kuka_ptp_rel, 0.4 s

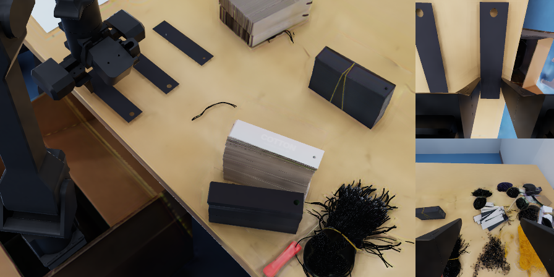R joints 1 69 73 -43 1 -1, 353 -207 297, 78 0 -62, 1 -100 2, 86. L joints 41 99 55 -46 -1 127, 211 395 17, 0 1 -100, -100 -7 0, 29. Camera -38 -146 725, 37 39 -84, 74 -68 0

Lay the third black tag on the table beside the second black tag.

L: PTP_REL {A1 0.28, A2 0.38, A3 0.30, A4 -0.21, A5 0.20, A6 0.08}
L: GRIP(27.0)
